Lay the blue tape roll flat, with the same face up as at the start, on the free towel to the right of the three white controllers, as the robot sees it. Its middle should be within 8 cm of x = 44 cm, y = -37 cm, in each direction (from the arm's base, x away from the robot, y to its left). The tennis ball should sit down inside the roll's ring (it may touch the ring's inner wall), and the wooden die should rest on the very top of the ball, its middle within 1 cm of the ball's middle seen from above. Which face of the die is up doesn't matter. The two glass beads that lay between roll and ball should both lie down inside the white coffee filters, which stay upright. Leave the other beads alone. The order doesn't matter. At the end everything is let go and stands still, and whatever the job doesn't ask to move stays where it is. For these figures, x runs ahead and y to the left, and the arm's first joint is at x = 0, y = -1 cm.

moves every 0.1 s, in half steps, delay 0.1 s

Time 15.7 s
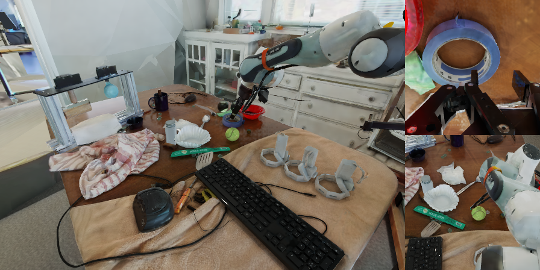C531 R540614492464593512468500405043e616521382

R503500497
R503500497
R503500497
R503500497
R503500497
R503500497
R496510499
R487520500
R484534504
R481544507
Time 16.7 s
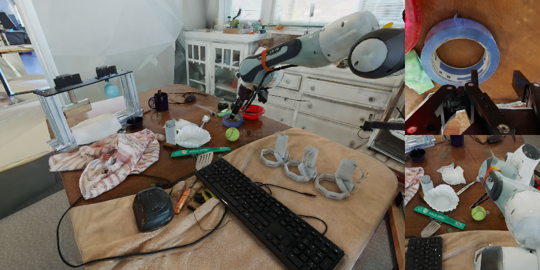C531 R539615491464593512469500405043e615523382

R487550509
R493552510
R497548512
R497542512
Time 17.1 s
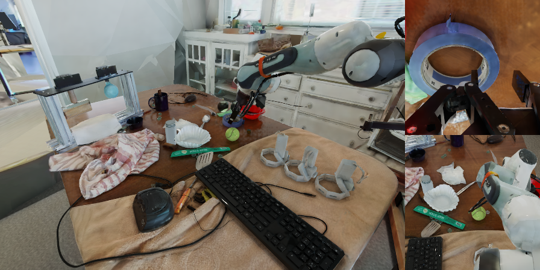C531 R538622491465593511469499405043e614528383

R497526512
R496514513
R496506513504502501460
R497502512504502501460
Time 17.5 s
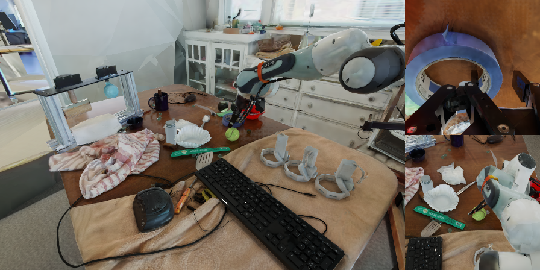C531 R538626491465593510469499405035e614531383

R497502512502502499460
R497502510502502499470
R498504508502502499478
R501508504501502498480
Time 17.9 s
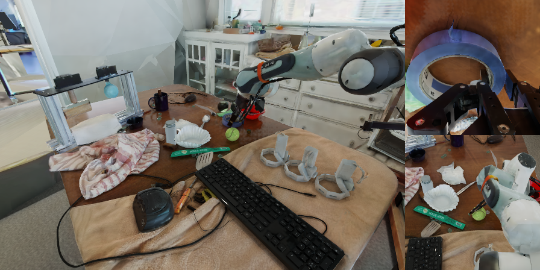C531 R538625492464593512469500405021e614532383

R501508502501502498480
R502510501501502498480
R505490497
R506472493
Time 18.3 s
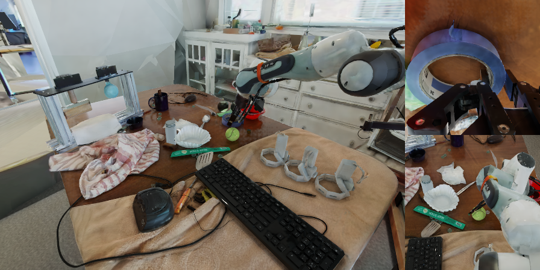C531 R537625492465593512468500405021e614532383

R512430487
R516390480
R537382461
R559392440
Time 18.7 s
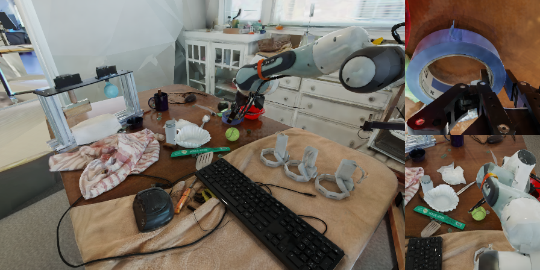C531 R537615493464592514468502405020e615524382

R577414425
R591446410
R598468402
R598480394
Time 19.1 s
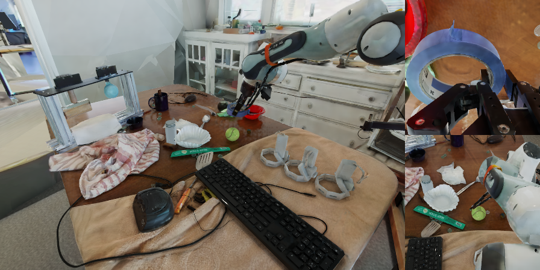C531 R548609487466593514466502406020e619509379

R573480407495498503490
R572478405497498503490
R572474405496498505490
R580474401498496506490
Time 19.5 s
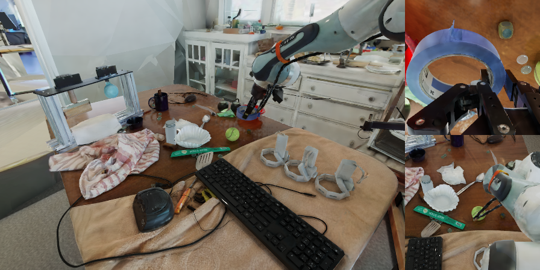C531 R556610480467593514465501406020e623500375

R565474415499496504490
R568472412
R569472410
R577474404
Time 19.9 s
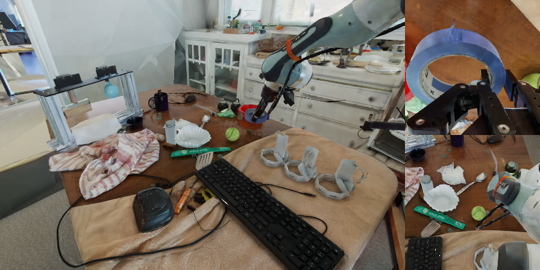C531 R567611472467593513465501406020e629491371

R562474416
R567474416499498504490
R570474412
R578476406
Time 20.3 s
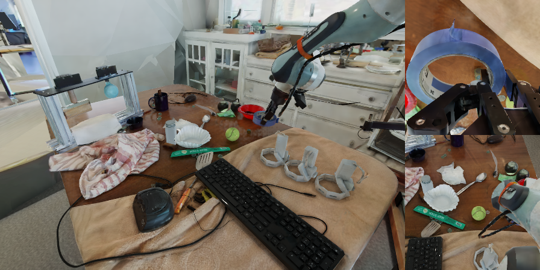C531 R574611465466593512465500406020e633486368

R563474421
R566476417
R567478416503498503490
R575480408
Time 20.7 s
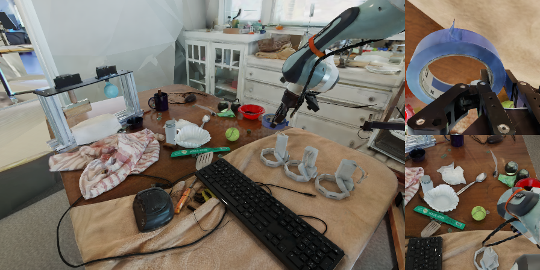C531 R583611458466593512465499406020e637481364

R561480420
R563492421
R560500424
R552504430
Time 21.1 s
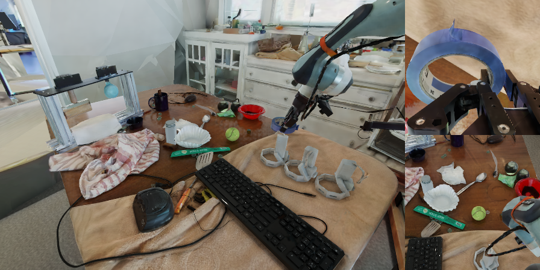C531 R593614449465593512464499407020e641477361

R548512437
R539512445
R531512451
R525510457
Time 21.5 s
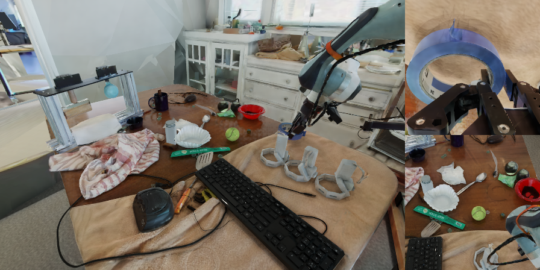C531 R598618445465593512465499406020e642477360

R519504464
R515504469
R514506473
R514508475
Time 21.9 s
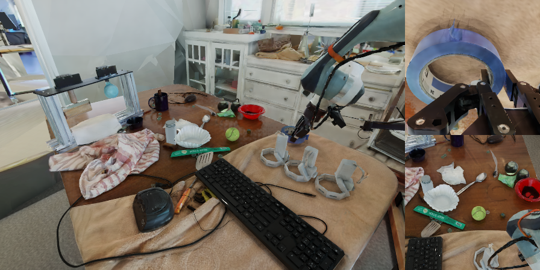C531 R600620443465593512465499406020e643477361

R514510475
R514510475
R511506476
R511504476
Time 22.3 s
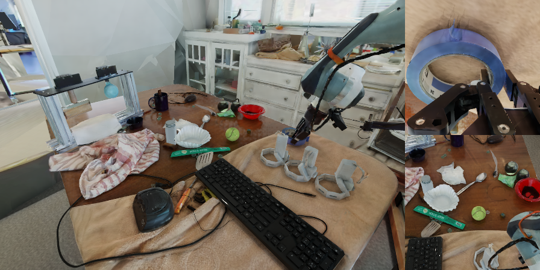C531 R600621442465593513465500406020e644477362

R511504476
R511504476
R511504476
R511504476
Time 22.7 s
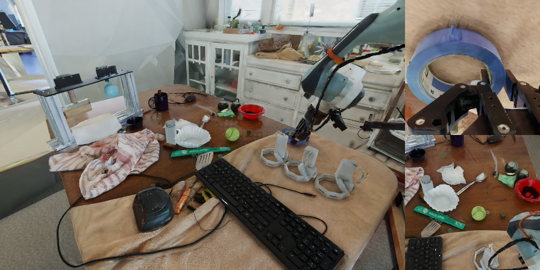C531 R600622442465593513465500406020e644477362

R511502476
R509502478
R508500479
R506500481
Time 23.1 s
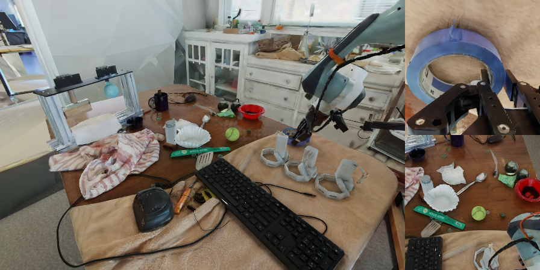C531 R601622441465593514466501406020e644477361

R503500484
R501500490
R499500496
hold
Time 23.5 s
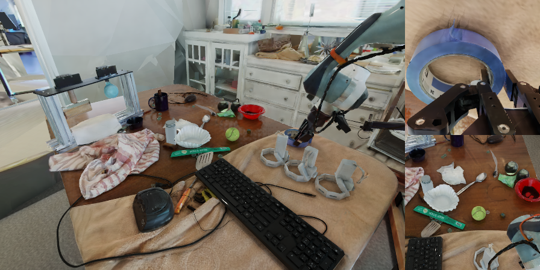C531 R602622439465593513466501406020e645476360

R496500501
R495500503
R495500503
R495500503
R495500503
R495500503
R495500503
R495500503
R495498503499502502524
R495498503499502502524
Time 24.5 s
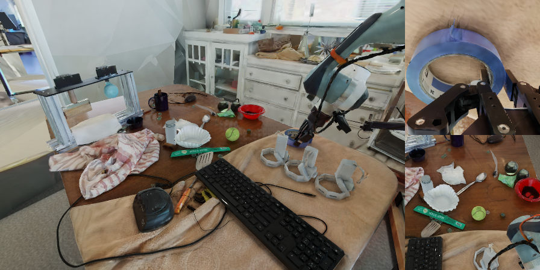C531 R602622439465593513466501406020e645476360

R497498503500502500524
R500496508502502499515
R500474513502502499507
R500456513
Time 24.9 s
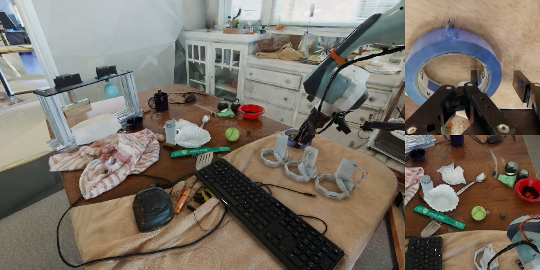C531 R601623438464593512465498406044e644476360

R499416512
R497382512
R475384520502498492511
R455400524501498488511
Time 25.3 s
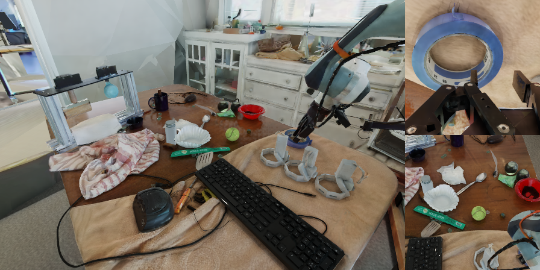C531 R599612441464593512464498407046e644473356

R442426527498498485509
R430458533496498484513
R429478544497498482512
R426490551497498482510
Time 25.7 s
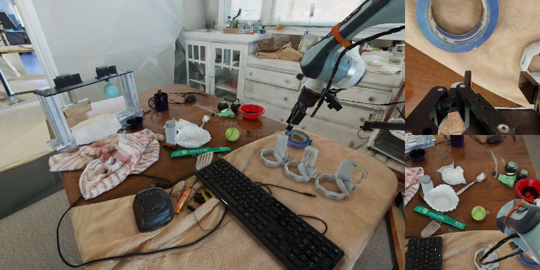C531 R587602444471595510465499406067e640471352

R449502545498500487500
R446508549498500485513
R442510549497500482513
R428508554497498480511
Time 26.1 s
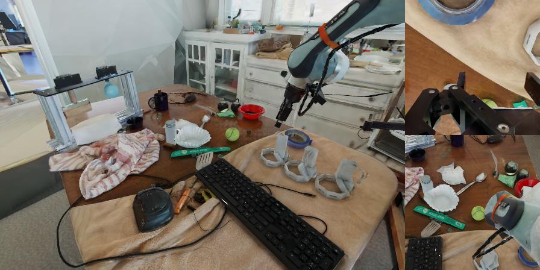C531 R578602448477597507465498406079e634475355

R442506547498498485500
R436508546500498485500
R434512545498500485500
R423514548499500483500
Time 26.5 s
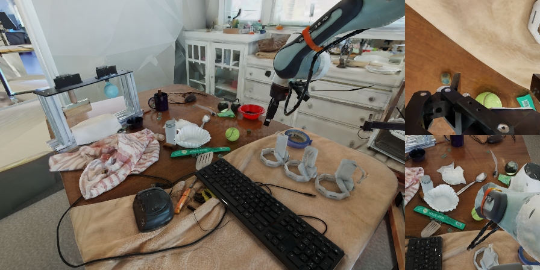C531 R567603451482598504465498406081e628480359

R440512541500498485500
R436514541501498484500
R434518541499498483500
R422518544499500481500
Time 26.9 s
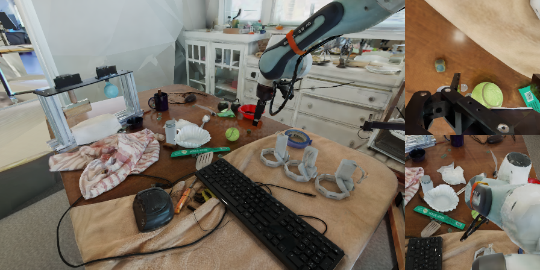C531 R556605453488599501465497406081e622486363

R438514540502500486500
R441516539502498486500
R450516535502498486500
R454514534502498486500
